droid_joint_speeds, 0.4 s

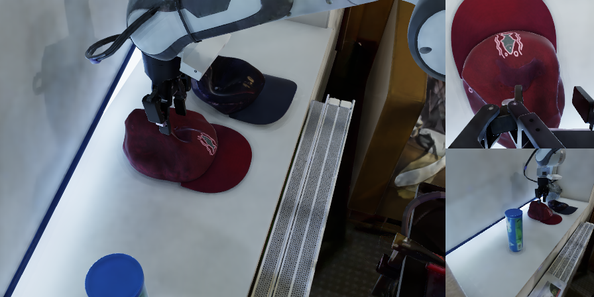R joints -22 43 11 -78 -3 113 -10, 684 -147 139, -11 11 -99, 4 99 11, 58. Camera 349 439 848, 24 -60 -77, -93 -37 0

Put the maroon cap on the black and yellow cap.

[0.01, 0.04, 0.00, -0.04, -0.01, 0.08, 0.02, 0.35]
